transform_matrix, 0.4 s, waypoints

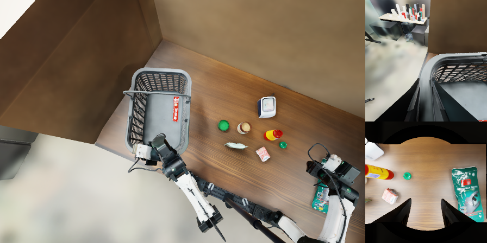R 329 -297 190, 41 -2 -91, -6 -100 0, 62. L 39 520 285, -25 82 -52, 96 29 -1, 21. Camera 92 328 1199, 17 7 -98, 41 -91 0
right matrix: 0.911 -0.064 0.408 0.329 -0.059 -0.998 -0.024 -0.297 0.409 -0.002 -0.913 0.190; gripper: 0.062
left matrix: -0.146 0.957 -0.249 0.039 0.501 0.289 0.816 0.520 0.853 -0.005 -0.522 0.285; gripper: 0.021

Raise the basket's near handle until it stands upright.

left matrix: -0.072 0.935 -0.347 0.042 0.535 0.330 0.778 0.510 0.842 -0.129 -0.524 0.307; gripper: 0.017
